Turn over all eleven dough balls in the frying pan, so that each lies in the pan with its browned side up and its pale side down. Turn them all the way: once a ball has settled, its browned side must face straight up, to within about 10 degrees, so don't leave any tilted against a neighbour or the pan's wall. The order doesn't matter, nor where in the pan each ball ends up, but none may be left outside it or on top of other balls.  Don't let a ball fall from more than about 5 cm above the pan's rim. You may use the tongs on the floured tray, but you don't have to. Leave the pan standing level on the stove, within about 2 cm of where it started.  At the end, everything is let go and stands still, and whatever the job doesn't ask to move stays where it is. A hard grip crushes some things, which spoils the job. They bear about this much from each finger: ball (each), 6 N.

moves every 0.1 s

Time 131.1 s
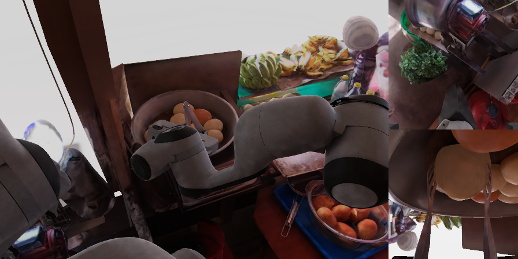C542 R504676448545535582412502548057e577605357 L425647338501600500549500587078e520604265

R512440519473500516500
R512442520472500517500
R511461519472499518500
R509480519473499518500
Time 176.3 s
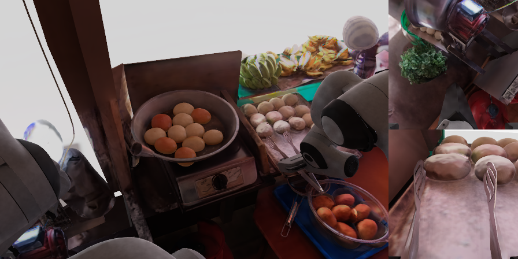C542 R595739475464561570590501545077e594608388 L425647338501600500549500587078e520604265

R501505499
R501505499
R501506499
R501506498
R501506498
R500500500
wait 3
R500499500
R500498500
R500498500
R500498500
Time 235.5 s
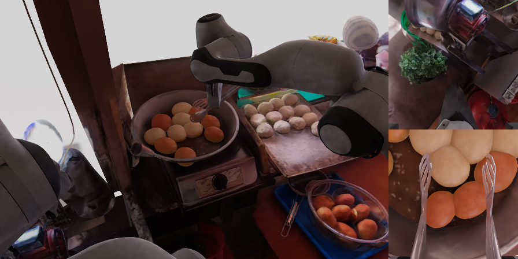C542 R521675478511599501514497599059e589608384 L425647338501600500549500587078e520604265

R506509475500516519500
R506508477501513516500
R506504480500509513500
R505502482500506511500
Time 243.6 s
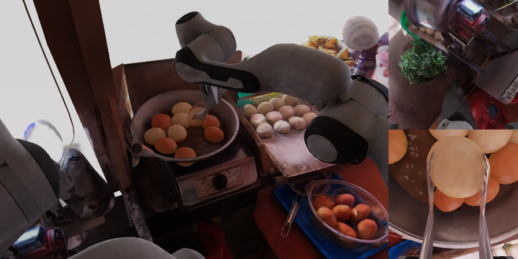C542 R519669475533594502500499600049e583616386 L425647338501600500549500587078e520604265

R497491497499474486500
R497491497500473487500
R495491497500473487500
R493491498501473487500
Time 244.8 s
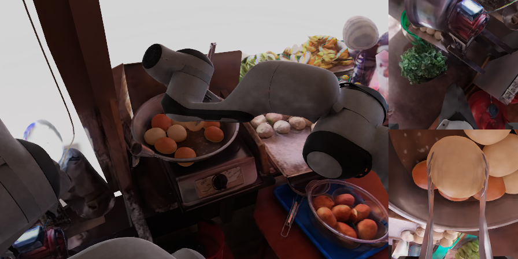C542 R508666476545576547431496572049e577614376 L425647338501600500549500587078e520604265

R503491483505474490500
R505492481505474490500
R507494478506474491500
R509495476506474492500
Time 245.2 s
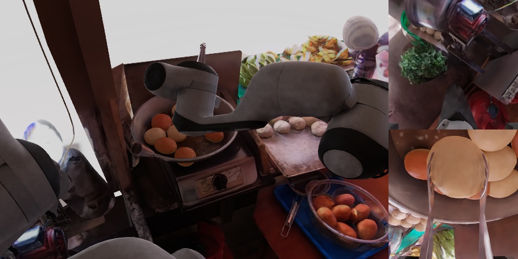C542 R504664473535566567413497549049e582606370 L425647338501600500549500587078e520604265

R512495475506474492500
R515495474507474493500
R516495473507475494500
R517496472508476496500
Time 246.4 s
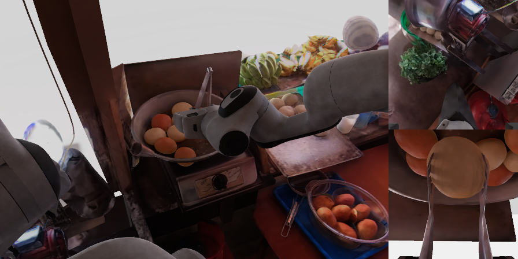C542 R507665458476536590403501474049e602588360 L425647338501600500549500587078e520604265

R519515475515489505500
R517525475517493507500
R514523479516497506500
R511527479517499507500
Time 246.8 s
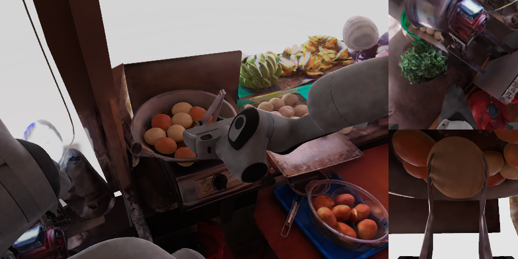C542 R512673451464519591407501463049e603588358 L425647338501600500549500587078e520604265

R508526483518500507500
R506524487517501507500
R505523489515501506500
R504520491513501505500e480511504
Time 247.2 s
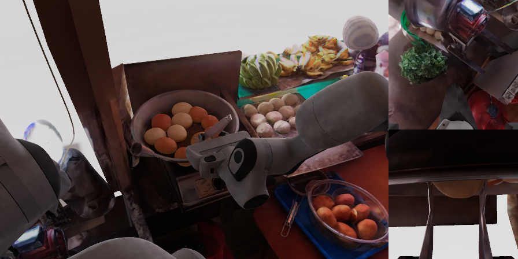C542 R514682446463503593407500463049e597590357 L425647338501600500549500587078e520604265

R504515492512501505500e483510505
R505511494511501504500
R507508497509501503500
R508503500506501502500
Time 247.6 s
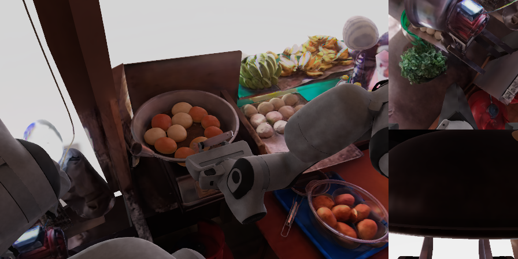C542 R513687443462494592407500462049e592593358 L425647338501600500549500587078e520604265

R508501501506501502500
R508501500505501502500
R508503499506501502500
R508506498506501502500
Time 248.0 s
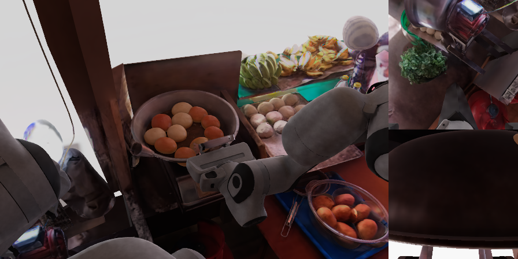C542 R514688443462490592407500462049e590594358 L425647338501600500549500587078e520604265

R507506498505501501500
R507504499504501501514
R506502500503501500508
R506499501503502501500
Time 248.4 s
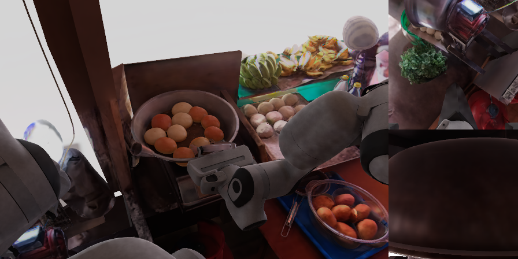C542 R514690442462489592407500462063e589595359 L425647338501600500549500587078e520604265

R505498501503502501495
R505497501503502501500
R505498501502501500495
R504499500
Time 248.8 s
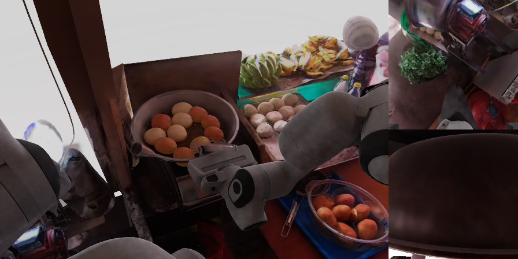C542 R515689443463487592407500463057e589596359 L425647338501600500549500587078e520604265

R503500500
R502500500
hold
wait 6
R499482503495501498500
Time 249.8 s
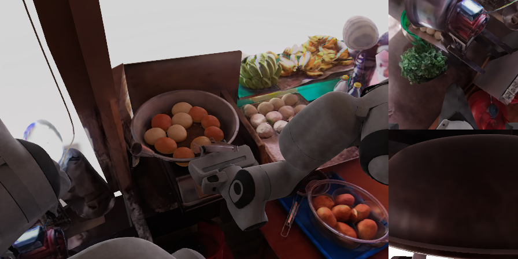C542 R515689442463487592407501463057e590595358 L425647338501600500549500587078e520604265

R498465507490501496500
R497448511483501494500
R496434516479501492500
R497429518476501491500
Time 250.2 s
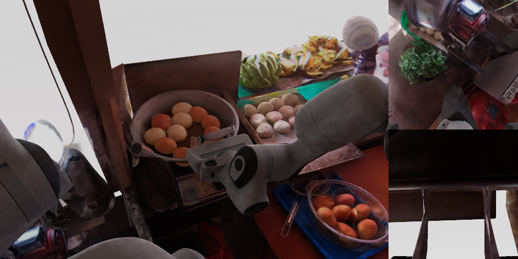C542 R514679446463503593407500463057e599589357 L425647338501600500549500587078e520604265

R496432518476501490500
R494449518475500489500
R491466519475499489500
R488482520476498490500
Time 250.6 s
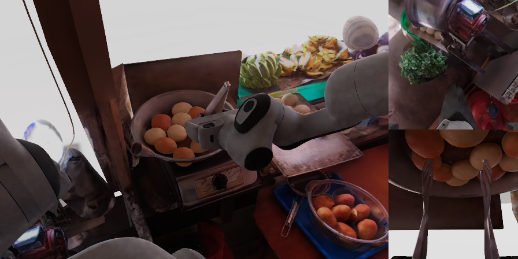C542 R514664450466527590406499465057e611584356 L425647338501600500549500587078e520604265

R486491521478498490500
R485496521480497491500
R483499521482497492500
R482500521483496493500
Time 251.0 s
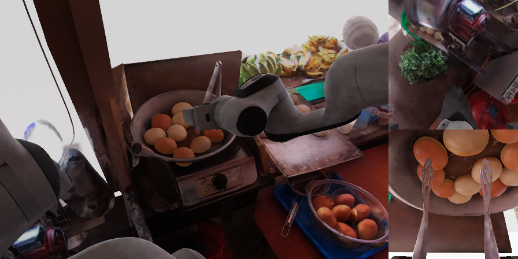C542 R513661456472553580406500467057e610585359 L425647338501600500549500587078e520604265

R482499520485496494500
R483498519486496495500
R483497519487496496500
R483497518486495496500
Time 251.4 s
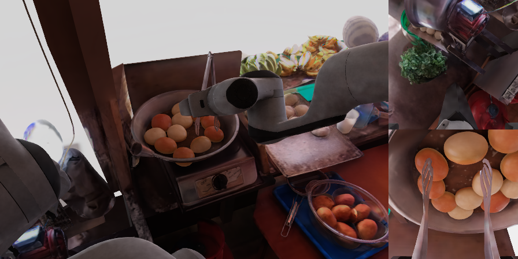C542 R511663460476568570406501467057e607587362 L425647338501600500549500587078e520604265

R483496519486495496500
R483497522485496495500
R483497524483497494500
R481499526481497493500
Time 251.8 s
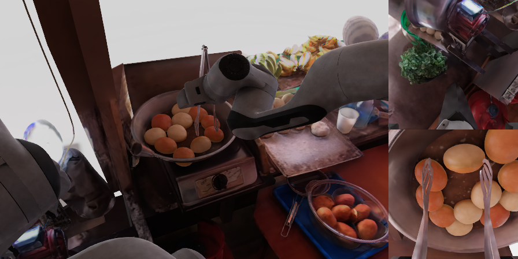C542 R510664464480581555406500466057e605589366 L425647338501600500549500587078e520604265

R479500528480497492500
R478504530479497492500
R477508532478497493500
R477513532478497494500
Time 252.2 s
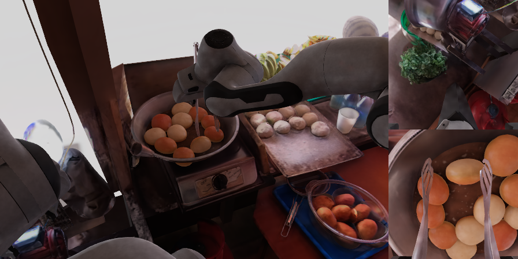C542 R508666468489592537406502466057e600593372 L425647338501600500549500587078e520604265

R477517532479497495500
R478519530480497495500
R478518527482497496500
R480511522488497499500
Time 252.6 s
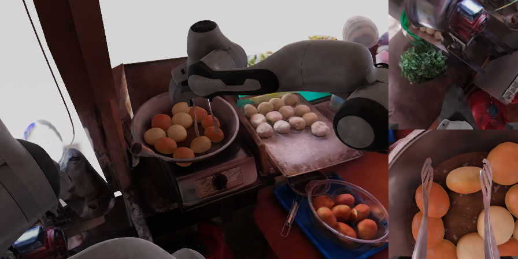C542 R506674474499599513406504466057e592606383 L425647338501600500549500587078e520604265

R481507520490497501500
R483505517491497501500
R486503515491497501500
R487500514494497502500
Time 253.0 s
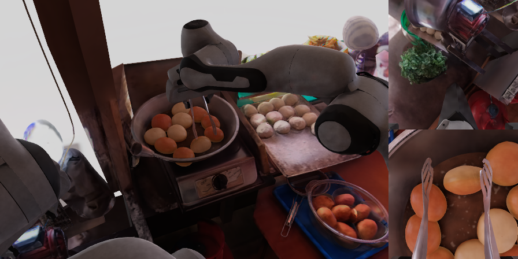C542 R504677477503600503406504466057e587615390 L425647338501600500549500587078e520604265

R487501513495497503500
R488501512495497503500
R489502511495497503500
R490502511495497503500
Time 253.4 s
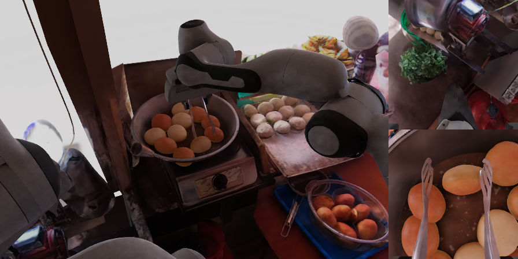C542 R503679478505600499406504465057e585620393 L425647338501600500549500587078e520604265

R490501511496498503500
R490499510497498504500
R490497509498497504500
R491495508499497505500
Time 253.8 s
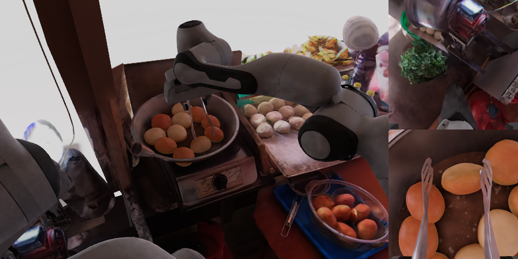C542 R503681479506600495406504465057e583627395 L425647338501600500549500587078e520604265

R492494507500497505500
R493493506500497505500
R494493505500497505500
R495494505500498504500
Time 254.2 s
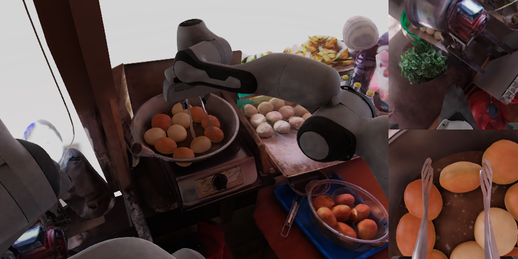C542 R502680479504600495407502464057e583628396 L425647338501600500549500587078e520604265

R496497504
R497500503
R498501501
hold
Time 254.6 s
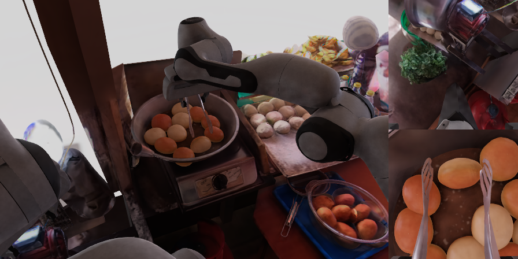C542 R501680480502600495407500463057e583629396 L425647338501600500549500587078e520604265

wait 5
R498499499502500500500
R494498500503500500500
R495508497503500500500
R497516495503500500500
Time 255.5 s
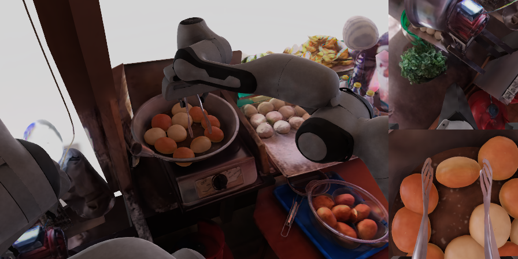C542 R500680480501600496407499463057e583629396 L425647338501600500549500587078e520604265

R499517495
R503520493
R505517492
R506513491
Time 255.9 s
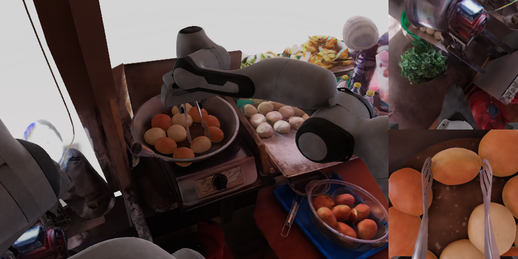C542 R499686480500600496407499462057e583629396 L425647338501600500549500587078e520604265

R506510491
R506505492
R506504493
R506505493502502499500
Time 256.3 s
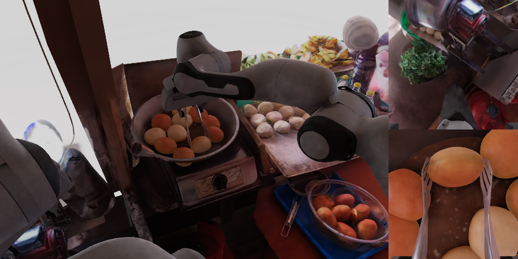C542 R499689479500600496408499462057e583627396 L425647338501600500549500587078e520604265

R506506493502502499500
R506506493502502499500
R506505493502502499500
R506503494502502499500
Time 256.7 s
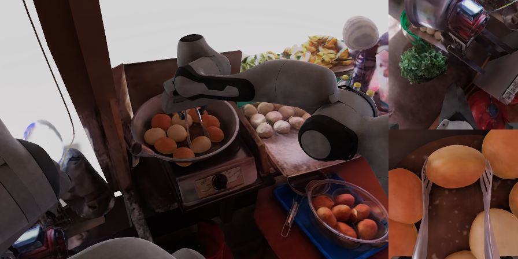C542 R499692478500600496408499462057e583627395 L425647338501600500549500587078e520604265

R506501494502502499500
R506499495502502499500
R506498495502502499500
R505498496502502499500
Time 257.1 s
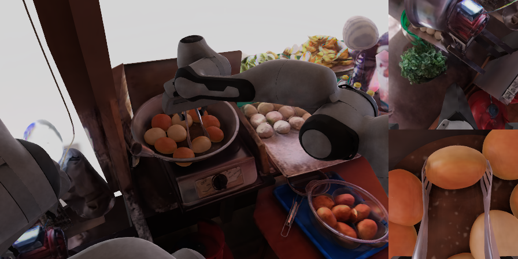C542 R499692478500600496408499462057e583626395 L425647338501600500549500587078e520604265

R505498496502502499495
R506500496501502498495
R506503495501501498495
R506506496500500497495
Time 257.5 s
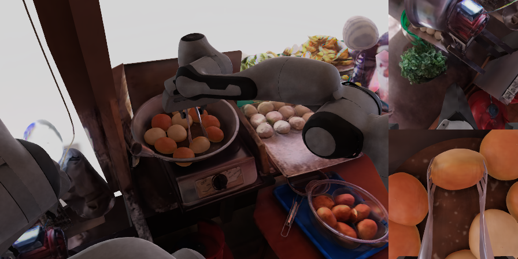C542 R500690477500600498407499464049e584623394 L425647338501600500549500587078e520604265

R504507498500500498495
R503506500500500498495
R501504501500500499495
R501503502500499500509
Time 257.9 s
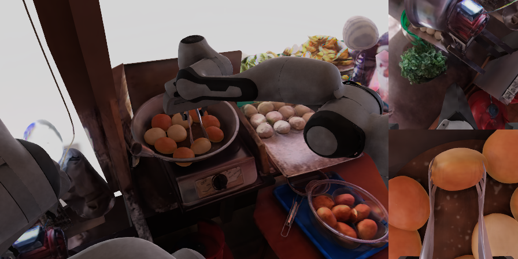C542 R501691477501600498407500464048e585622394 L425647338501600500549500587078e520604265

R501503502
R501503502
R500502501
hold
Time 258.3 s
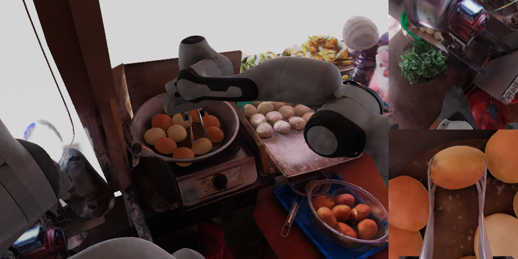C542 R501692477501600498407500464048e585622394 L425647338501600500549500587078e520604265

R498501501
R498501501
R498501501
hold
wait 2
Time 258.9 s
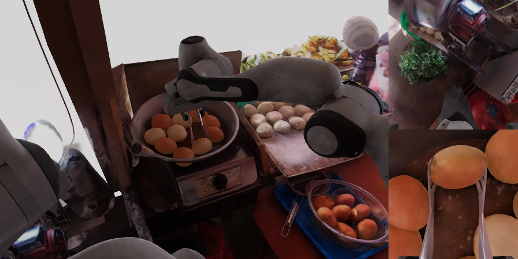C542 R501692477501600498407500463048e585622394 L425647338501600500549500587078e520604265

hold
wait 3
R500483498505501502500
R501466495510501504500
R504446490517501506500
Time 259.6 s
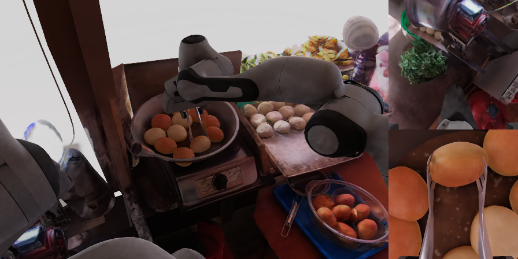C542 R499689479497600504408499462048e586620393 L425647338501600500549500587078e520604265

R509431482521502507500
R515431478522507506500
R521439476522511506500
R524459482520516505500
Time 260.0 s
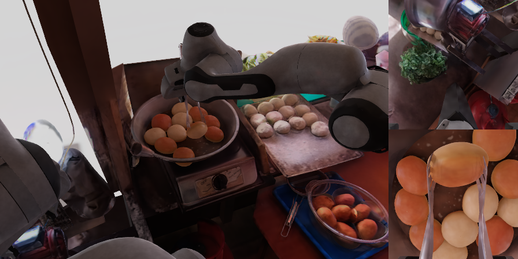C542 R499670477490596527406500466048e592606384 L425647338501600500549500587078e520604265

R525476489519520504500
R523488494518522504500
R519492497518522504500
R516492498518522503500
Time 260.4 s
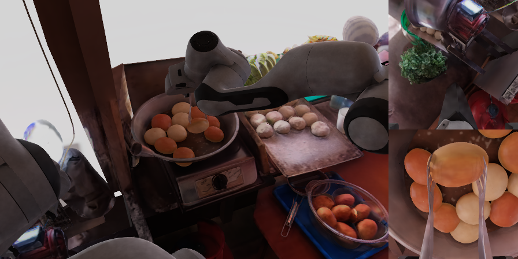C542 R503667478494588547401502484048e594600377 L425647338501600500549500587078e520604265

R514489498518522503500
R511487498519522502500
R509486498519522502500
R508487498519523501500
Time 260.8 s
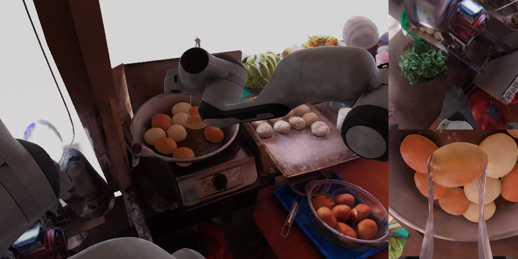C542 R504666478504577563400502504048e591599373 L425647338501600500549500587078e520604265

R507489499519523500500
R504495499520522498500
R500500500521521497500
R496513497524516496500
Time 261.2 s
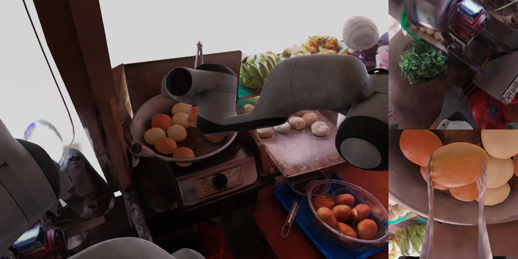C542 R505666477519564574403503523048e587601370 L425647338501600500549500587078e520604265

R493524494525512495500
R495521495520508497500
R496524492520506496500
R499523491522504496500
